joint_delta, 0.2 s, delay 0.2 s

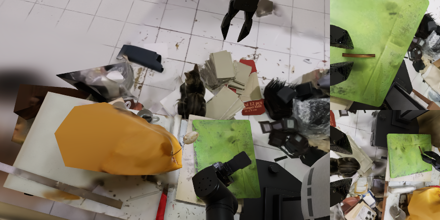R joints 13 -104 14 -63 -49 -44 81, 342 -544 308, 5 48 -87, 99 8 10, 49. L joints 99 167 61 -92 26 14 -50, 249 -74 42, -41 -22 -88, -60 79 8, 24. Camera 481 103 1050, 7 -38 -92, -98 -19 0

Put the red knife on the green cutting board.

R500500500500500500500501 L487489509495508501480501
